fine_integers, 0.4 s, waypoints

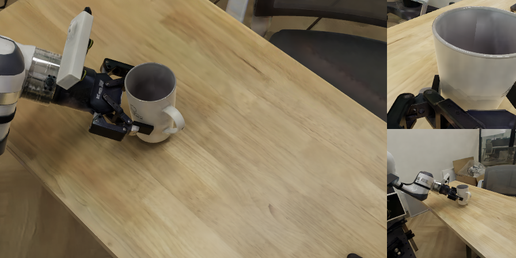R 580 217 60, 59 -70 -40, -76 -65 2, 76. Camera 196 -247 894, 40 39 -83, 69 -72 0
58039,21712,6028,20940,-9459,13538,7597

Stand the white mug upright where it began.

57893,21595,5114,20714,-9730,13684,3546
